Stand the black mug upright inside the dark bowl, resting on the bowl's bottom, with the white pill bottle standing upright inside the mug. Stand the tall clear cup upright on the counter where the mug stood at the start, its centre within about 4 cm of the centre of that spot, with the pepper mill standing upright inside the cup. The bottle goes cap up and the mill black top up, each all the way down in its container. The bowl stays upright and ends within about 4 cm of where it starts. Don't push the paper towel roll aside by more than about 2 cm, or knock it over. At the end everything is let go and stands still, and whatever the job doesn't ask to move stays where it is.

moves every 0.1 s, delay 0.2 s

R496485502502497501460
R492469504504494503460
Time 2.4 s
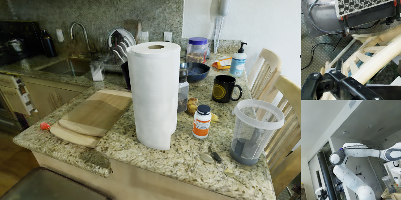C531 R636583365497596472407487465088e667479273

R475458511508488505460
R460452516511484507467
R450461517511483508476
R449473516510483508485
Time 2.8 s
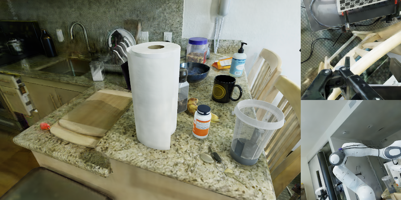C531 R633578368497597476410487459062e667480272

R453485517509484507494
R454492520509484507500
R454495522509484507500
R458496522509485507500
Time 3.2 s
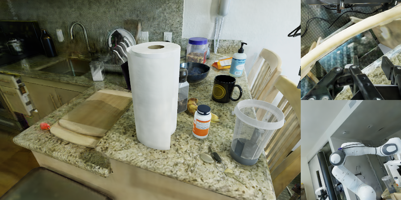C531 R619570373493599487419487443043e669480272

R457496524509485507500
R456496526509484507500
R459496525508485506500
R458496527508485506500
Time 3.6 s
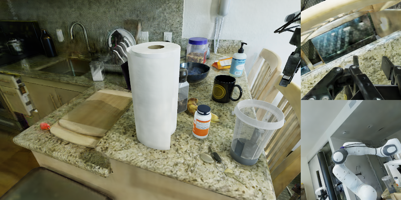C531 R607569378488599495430489430043e668479276

R457496529509485507500
R457496530508485507500
R457497531508485506500
R459497532507486506500
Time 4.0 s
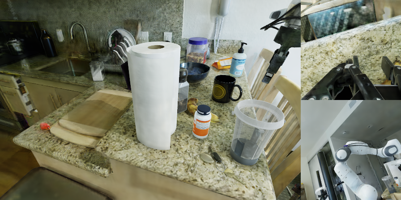C531 R596569385483598503442492419043e666478281

R462498531507488505500
R466498528506490505500
R476498521504493503500
R480498517502494503500
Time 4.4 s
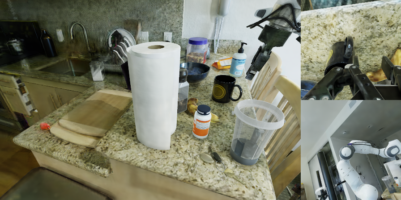C531 R585568393477597508453496412043e661477287

R482498516502495503500
R482498515502495503500
R483499514502496503500
R485500513502496503500
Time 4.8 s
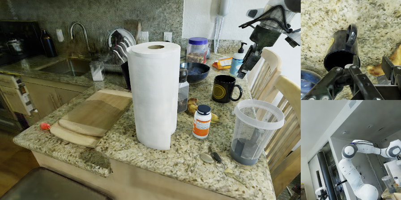C531 R579569397475596510459498409043e657476292

R486500512502497503500
R487499511502497502500
R487499511501497502500
R487498510501497502500
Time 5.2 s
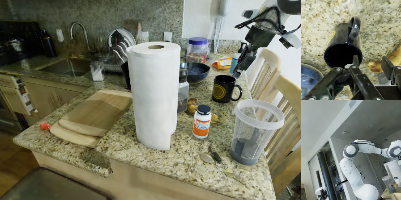C531 R576569399474596511461500408043e656476294

R490498509501498502500
R492498507
R494498506
R494497505
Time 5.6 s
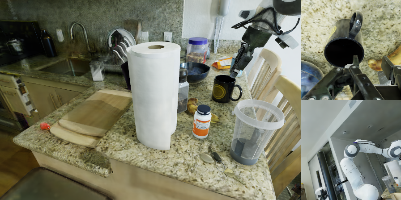C531 R575569400473596511462500407043e654476295

R495497505
R495497505
R496498504
R497499503
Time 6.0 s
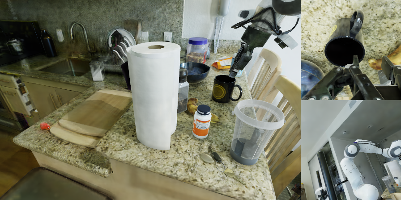C531 R574569401472595511463500407043e654476295

R498500501
hold
hold
hold
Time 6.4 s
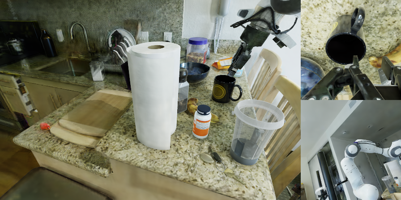C531 R573569402472595511463500407043e653476296

hold
R496512504
R492524508
R492534508
R494540506
R498536503
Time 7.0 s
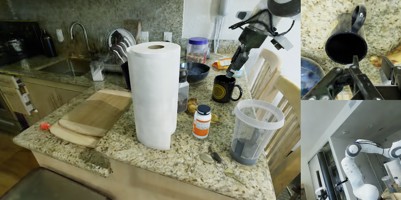C531 R572571403471595512463500407043e651476298

R500530500
R501521498
R502515497
R502511496
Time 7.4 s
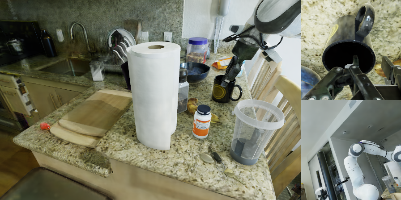C531 R570583405472595511463500407043e646477303

R502509495
R502506495500500501460
R502504495500500501460
R502503496500500500461
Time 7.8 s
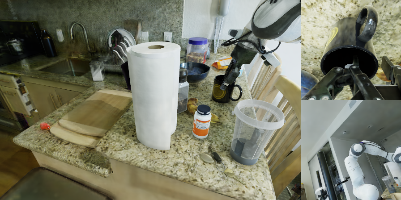C531 R570585405472595511463500407040e644477304

R503503496500500500470
R502503496500500500479
R503502496500500500488
R503501496500500500493
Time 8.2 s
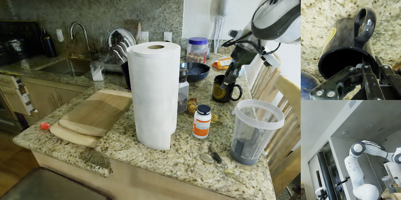C531 R570585405471595511463500407010e644477304

R503501496500500500493
R503501496500500500493
R502502496
R502502497
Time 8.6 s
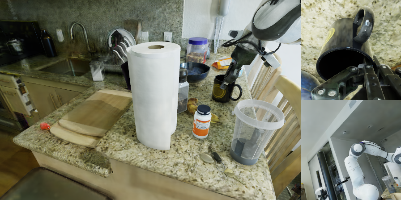C531 R570585405471595512463500407007e645477303

R502502497
R502502498
R501494498
R501487499
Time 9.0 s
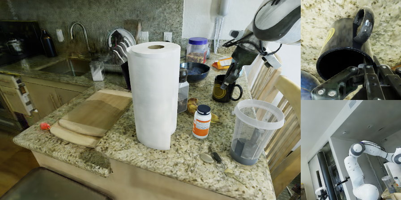C531 R570585404471595512463500407007e645477303

R499471502499498499493
R498455507
R492439524500497500493
R486428539501497500493
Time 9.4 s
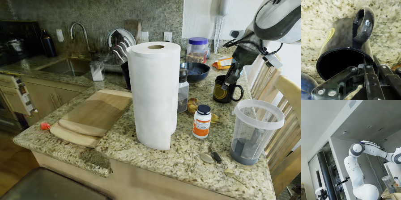C531 R571584403471595510464499407007e646477303

R488441537502498500493
R486455543502497499493
R485469547502496498493
R482475553502496498493
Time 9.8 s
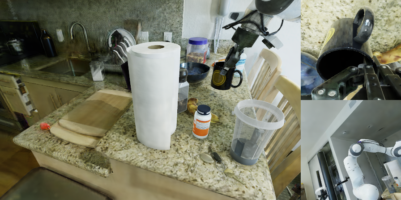C531 R568570408469595508467498406007e646477303

R477477558501496498493
R474478561501496499493
R473479561501496500493
R472481562501495500493
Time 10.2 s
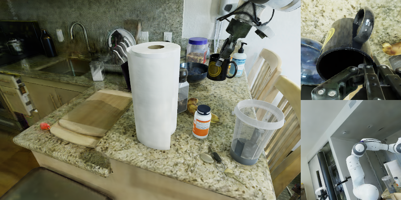C531 R565565418470595508470499404007e640479309

R472482562501495500493
R472483562501495500493
R472486560501496500493
R473489555500496500493
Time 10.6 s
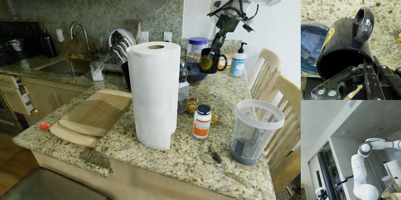C531 R560562432470595507474499403007e630484319

R475491549500497500493
R477491543500497501493
R480491535
R482492529
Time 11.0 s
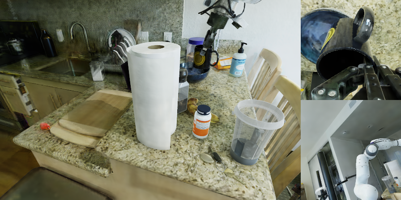C531 R555562444471596506477499403007e622491329

R485493525
R486493521
R487493519501498502493
R488494518
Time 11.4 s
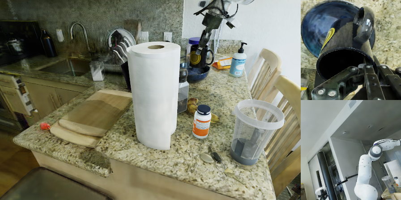C531 R552563451472596506478500402007e618497336

R488494517
R489494517
R490493514
R491492512
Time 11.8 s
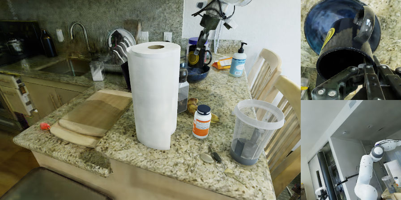C531 R551564453472596506479500402007e617499338

R492491510
R492490508
R492489507
R492489507
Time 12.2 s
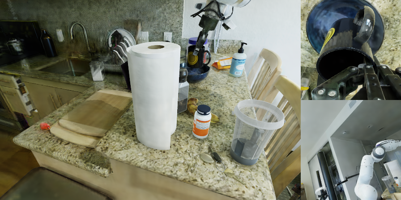C531 R550565455472596506479500402007e617501339

R493490507
R495490507
R496491505
R497493503
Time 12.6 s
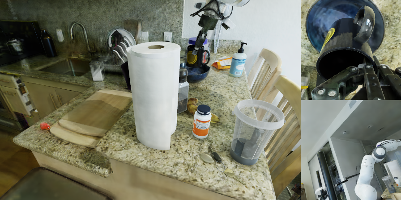C531 R549563456470595505479499402007e617502341

R498496501
hold
hold
hold
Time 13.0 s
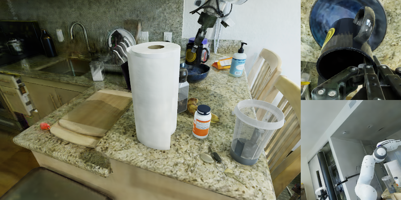C531 R548562457470595506480500402007e617503342

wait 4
R498511499
R496523500
R496537500
R496547501
R498541501
R499536500
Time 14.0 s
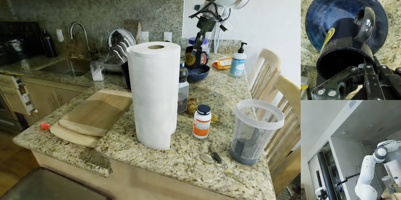C531 R548568456470595505479499402007e616504343

R499529499
R499522499
R499518498
R499513498
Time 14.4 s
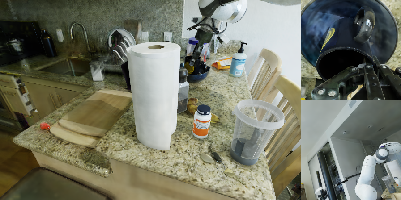C531 R547580457470595505478498402007e615506344

R499510498
R499506499502498500525
R500506498502498500525
R500505498502498500524
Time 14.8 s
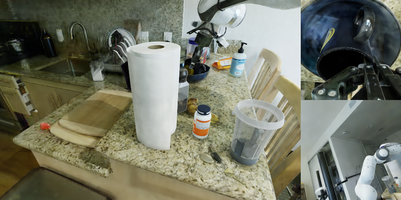C531 R547583457470595505478498402008e614506344

R500506498501498500515
R500506497501498500506
R500506497
R500506497
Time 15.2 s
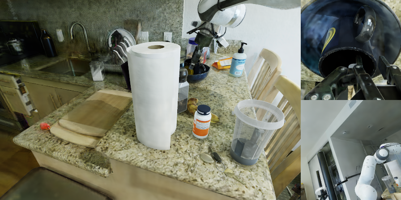C531 R547583457470595505478499402033e614506344

R500505497
R500503497
R500500497
R501498498
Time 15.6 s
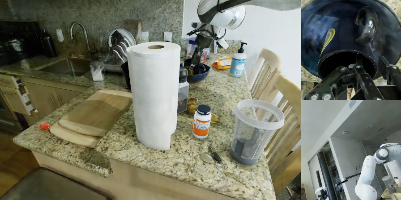C531 R547584457470595506480499402032e614506344

R501497498
R502489499
R501481499
R501467498
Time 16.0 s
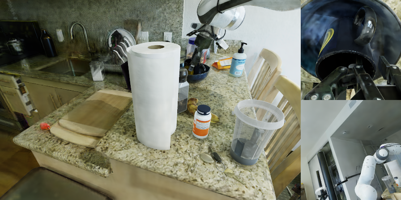C531 R547584457470595506480500402032e614506343

R502456496
R505453483499499498510
R508455470498498497510
R511468459498498495508
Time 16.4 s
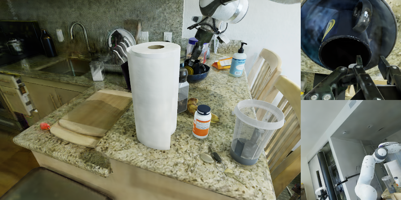C531 R546575456467594507481500402033e616503341

R513480451498498495500
R515489447498498494500
R515495457499500495500
R516496459500500495500
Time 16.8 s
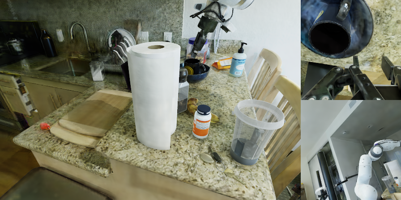C531 R546564446467594505486500401043e619496334

R516497458500500496500
R516497454500499496500
R514496462501499496500
R514495461501499496500
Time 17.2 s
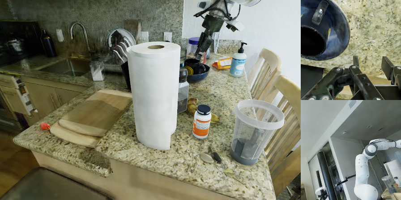C531 R548563433469595502489499401043e624488325

R513495459501499496500
R513495456501499496500
R511495464501499496500
R511494463502499497500
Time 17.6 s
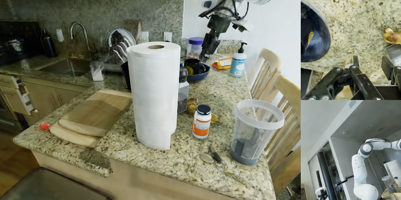C531 R551562421471596501493499400043e630483317

R511493462502499497500
R512493458502498496500
R510493466502499496500
R510492465502499497500
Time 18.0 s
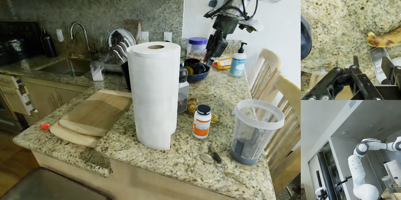C531 R553561408472596499497498400043e636479309

R511492463502499497500
R512492460502499497500
R510492468503499497500
R510491467503499497500
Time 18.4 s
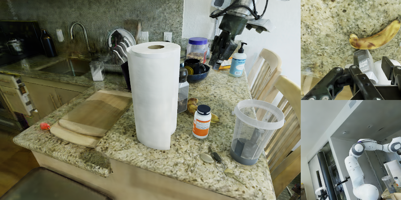C531 R555560396473596497502498400043e643477302

R510491465503499497500
R510490461503499496500
R509491469502500497500
R510490468502500497500
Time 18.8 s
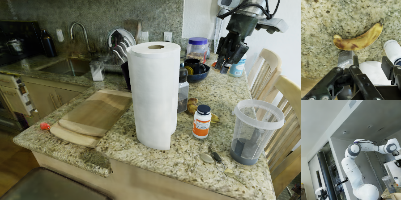C531 R557559382475597496507498400043e651476295

R512490466502500497500
R512490461502499496500
R511490468502500496500
R511489466502500496500
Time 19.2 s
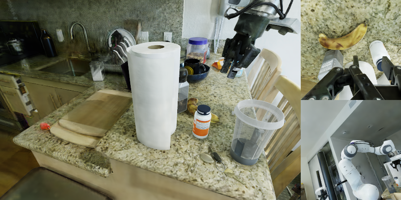C531 R558558370475597496511499401043e658476288

R512489466502500496500
R512490466502500496500
R511490469502500497500
R510491481502501497500
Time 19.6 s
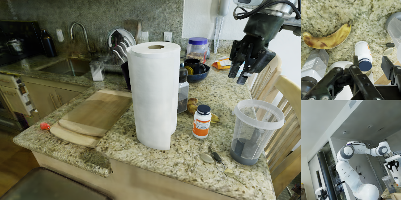C531 R559557360476597495514499401043e664477283

R509492486502502497500
R508492489501502497500
R507493489501502497500
R506493491501502497500
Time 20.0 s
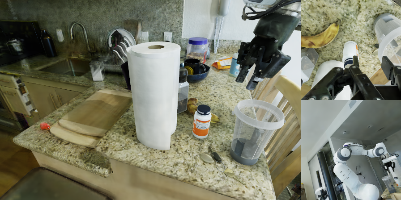C531 R561557352477597495516499401043e669479279

R505492492502503497500
R504492493502503497500
R504491494502503497500
R504491494501502497500
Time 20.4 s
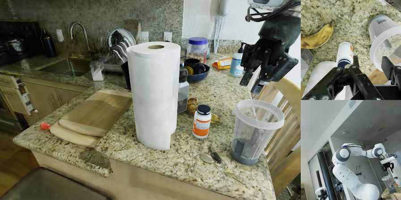C531 R562557348477597495517499401043e672480277

R504491496501502497500
R504491499501503497500
R503491502501503497500
R502491503501503497500
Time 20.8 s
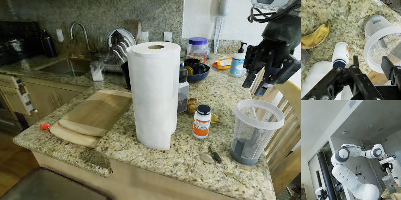C531 R563557345478597495517499402043e673481276

R502491504501503498500
R502491504501503498500
R501491504502503498500
R500492504
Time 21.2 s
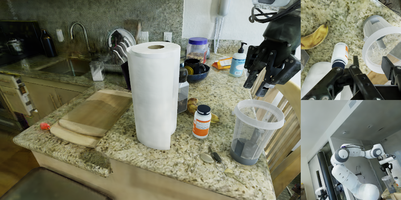C531 R563557344478597495516499401043e674481275

R499495503
R499498502
hold
hold
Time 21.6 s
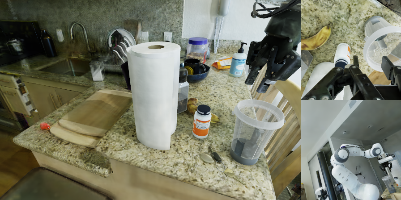C531 R563555345479598497514500401043e674481275

R499502501
R499502501
R499502501
R499502501
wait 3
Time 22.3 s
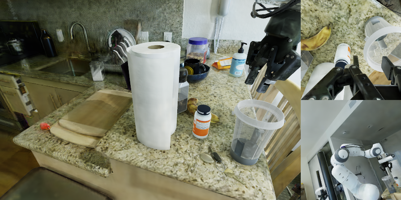C531 R563555345479598497514500401043e674481275

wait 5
R495513499
R491527498
R491535498
R494540498
R497533498
